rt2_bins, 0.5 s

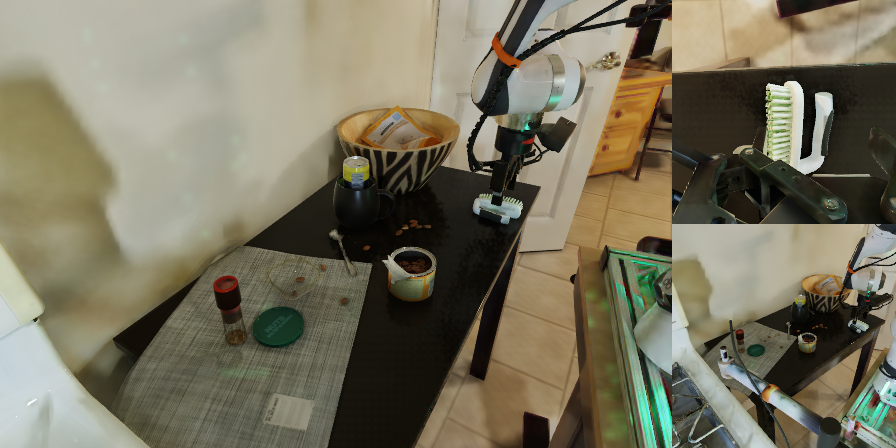R 298 -316 56, -1 3 -100, 21 98 3, 88. Camera 281 588 537, 37 -75 -54, -91 -41 -4

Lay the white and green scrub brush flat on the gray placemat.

0 128 128 128 128 129 128 0
